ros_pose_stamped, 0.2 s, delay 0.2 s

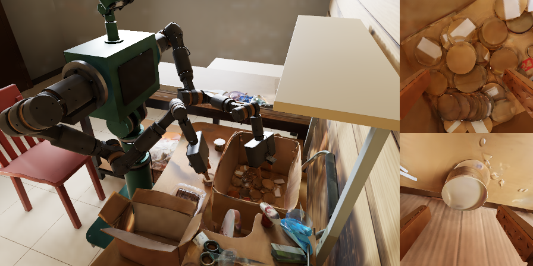R 396 -78 116, 36 8 -93, -26 97 -1, 59. L 605 38 84, 30 -13 -95, -44 -90 -2, 68. Camera 631 -813 826, -28 78 -56, 94 34 0
right_pose: {position: {x: 0.3964, y: -0.0782, z: 0.1159}, orientation: {x: -0.130, y: 0.974, z: 0.017, w: 0.185}}
right_gripper: {position: 0.0586}
left_pose: {position: {x: 0.6050, y: 0.0384, z: 0.0839}, orientation: {x: 0.961, y: -0.224, z: 0.162, w: 0.030}}
left_gripper: {position: 0.0675}

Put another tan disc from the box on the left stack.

right_pose: {position: {x: 0.3907, y: -0.0787, z: 0.1693}, orientation: {x: -0.130, y: 0.974, z: 0.015, w: 0.185}}
right_gripper: {position: 0.0633}
left_pose: {position: {x: 0.6203, y: 0.0370, z: 0.0419}, orientation: {x: 0.961, y: -0.220, z: 0.162, w: 0.025}}
left_gripper: {position: 0.0666}
